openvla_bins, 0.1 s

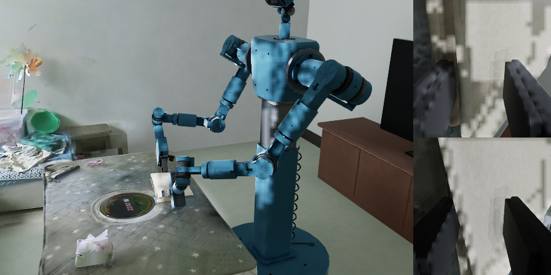R -201 164 2026, 19 82 -54, 14 -57 -81, 26. L -142 248 1796, -19 29 94, -15 -95 26, 26. Base. Camera 877, 0 -94 -34

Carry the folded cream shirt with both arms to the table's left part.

128 128 128 128 128 128 65 128 128 128 128 128 128 69 128 128 128
